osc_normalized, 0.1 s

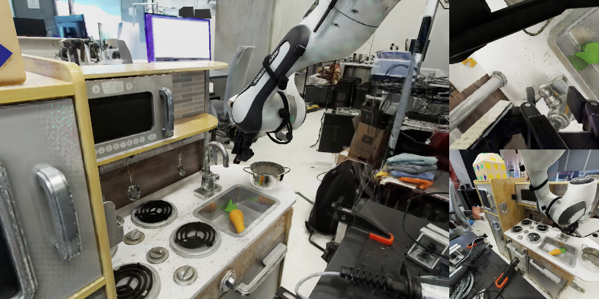R 750 -265 200, 44 -13 -89, -69 59 -43, 37. Camera 248 400 552, 59 -71 -37, -76 -65 4

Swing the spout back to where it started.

[-0.005, 0.003, 0.004, 0.006, 0.003, -0.006, 0.12]
